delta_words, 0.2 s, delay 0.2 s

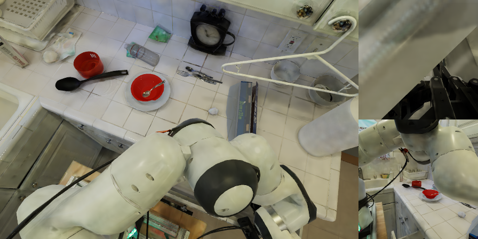R 317 949 -3, -7 89 46, -48 -43 76, 7. Camera 811, 0 93 38, 100 0 0

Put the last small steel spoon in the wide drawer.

R left 4 up 17 near 5 tipnear 3 cw 1 tipleft 1 open 15
